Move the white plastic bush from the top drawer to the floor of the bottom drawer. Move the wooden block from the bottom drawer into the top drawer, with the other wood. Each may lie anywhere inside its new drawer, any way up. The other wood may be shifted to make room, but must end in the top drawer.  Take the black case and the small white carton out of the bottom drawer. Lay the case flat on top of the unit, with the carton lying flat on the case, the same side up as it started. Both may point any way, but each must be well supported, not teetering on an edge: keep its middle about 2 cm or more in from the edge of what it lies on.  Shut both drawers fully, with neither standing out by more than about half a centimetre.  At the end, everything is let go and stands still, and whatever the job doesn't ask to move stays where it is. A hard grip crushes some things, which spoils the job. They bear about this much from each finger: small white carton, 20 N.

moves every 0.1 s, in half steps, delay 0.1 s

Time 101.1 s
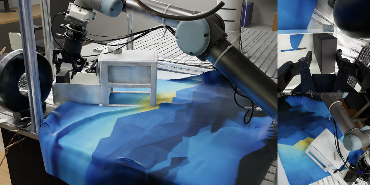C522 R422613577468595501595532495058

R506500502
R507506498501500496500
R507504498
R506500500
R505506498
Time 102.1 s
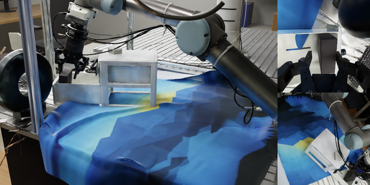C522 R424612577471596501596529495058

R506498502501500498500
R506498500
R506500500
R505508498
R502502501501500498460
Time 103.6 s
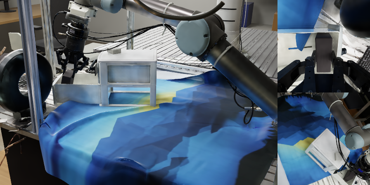C522 R425611577473596501596527496036

hold
R507474503499500504490
R515446506
R526406506501502509490
R530380505505506510490
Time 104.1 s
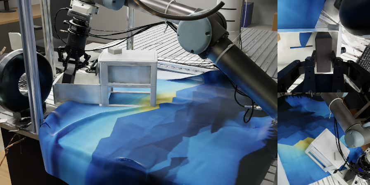C522 R429602578470595501595530495036

R534372496507514509490
R531370491510520508490
R531396482516530504490
R530414477518534503490
R526438476520538499490
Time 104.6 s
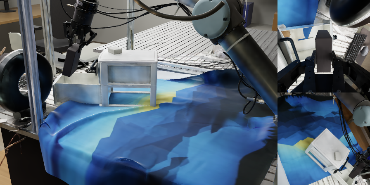C522 R436579574469594517592534479036

R526444478518538498490
R523452479520540499490
R528454478519540501490
R528458478520538503490
R529462479520538503490
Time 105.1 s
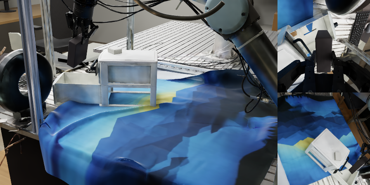C522 R441571570478590537583538459036

R528468483520534503490
R527472485518530503490
R522478487514524503490
R522480487515524506490
R525482486515526506490
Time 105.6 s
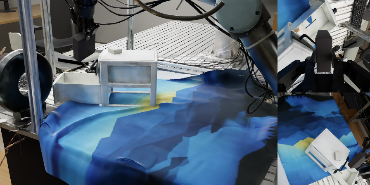C522 R447567566487584553571545446036

R522484487515524506490
R522484487516524504490
R524488488518526505490
R524488488516522504490
R523494490515522506490
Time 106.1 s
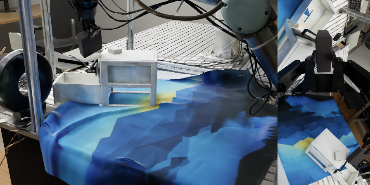C522 R452564563496576565558555440036

R526494488515524506490
R524490488515524506490
R523490490517524506490
R524494488517524506490
R523494490517522506490
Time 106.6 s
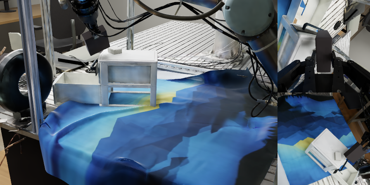C522 R459563560507566575542566438036

R523496490515522506490
R525496490517522506490
R525498490517522506490
R526498493517520506490
R526502493517520506490
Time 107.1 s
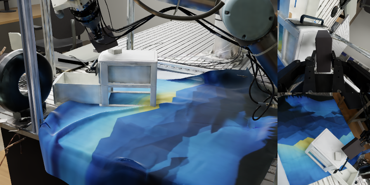C522 R464563558517558580530574440036

R529500492519520507490
R528502494518520509490
R528502494518520509490
R530504494518518509490
R519502496513512505490
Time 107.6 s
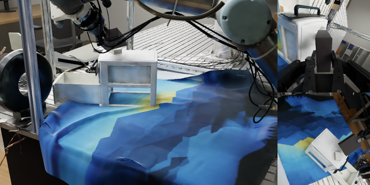C522 R471564556527547584516584448036

R520506499513510505490
R522506500514512508490
R530510499518514509490
R526506499514512508490
R526510499514510508490
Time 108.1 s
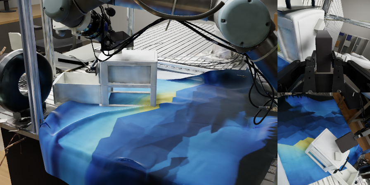C522 R477566556533539586507590457036

R525514501514508508490
R529514502516510508490
R529508502516510508490
R521504502512508507490
R519510501511506504490
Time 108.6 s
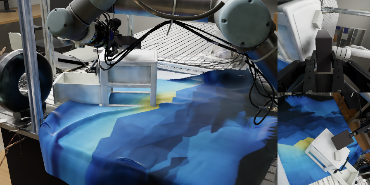C522 R483569556537531588499594467036

R517512500511504504490
R521514502513506505490
R518512503511506506490
R516506502509506505490
R512506502505504504490
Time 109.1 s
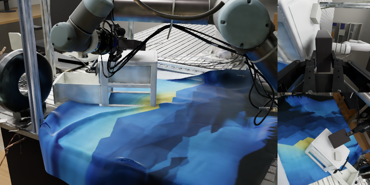C522 R487572556540525588494597476036

R510508502506502502490
R509510504
R510508502506500502490
R510504502
R508502501506502502490
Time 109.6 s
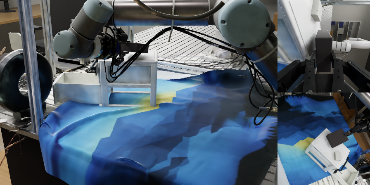C522 R489575557541522589493597479036

R508502501
R506504502
R504506501
R504502501501500503490
R504500501
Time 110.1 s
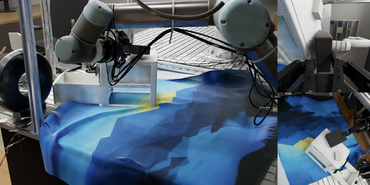C522 R491577557541521589492598480036

R504500501
R504500501
hold
R504500501502500501490
hold
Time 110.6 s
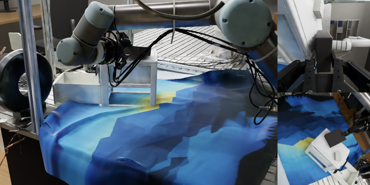C522 R491578557541521589492598481036

R504500501
R502502501
R502504501
R502502501
R504504501502500501490
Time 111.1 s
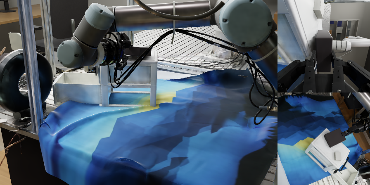C522 R492579557541520589492598481036

R504502501
hold
hold
hold
hold
R502498501500500500521
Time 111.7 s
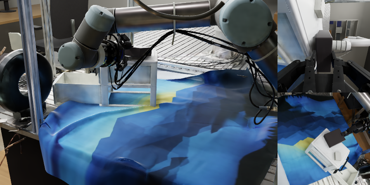C522 R492579557541519589492598482036

R503498499500500500521
R503498499499500502521
R500496500499500502514
R501508503
R500522504
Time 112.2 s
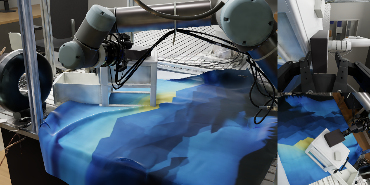C522 R492580557541520589492598482056

R500526504
R496520494
R492520486
R488512476
R485500473497500501500
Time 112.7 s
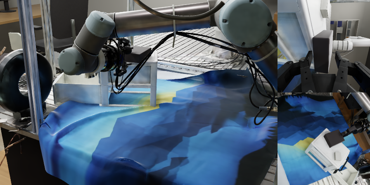C522 R491584555541520589492598482056

R483492472495502502500
R487496478
R487474484485500507500
R485452490474498512500
R478434500463496518500
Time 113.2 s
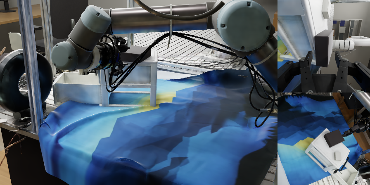C522 R488579550540530587488595473056

R479440511461496517500
R482458519466494515516
R487474523472492513516
R488486525476492512515
R493490519484494509500
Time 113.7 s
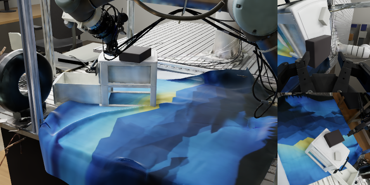C522 R484570554531555577479583449072

R492494521486494508500
R491498524485492507500
R490498532479490509500
R492500527482492508500
R492500527484490509500
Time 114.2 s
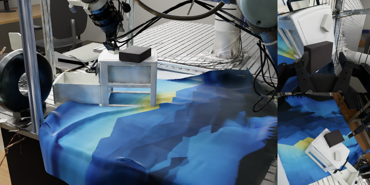C522 R481569560522568570478573436072

R489500528484490509500
R490500531482490508500
R492500527485492507500
R490500526484490509500
R489498528483490511500
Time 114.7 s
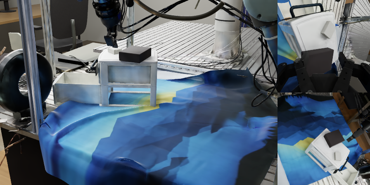C522 R479570566512578562479563425072

R490498532479490509500
R491500529482492508500
R489498528484490509500
R489498528484490509500
R490498531481490510500
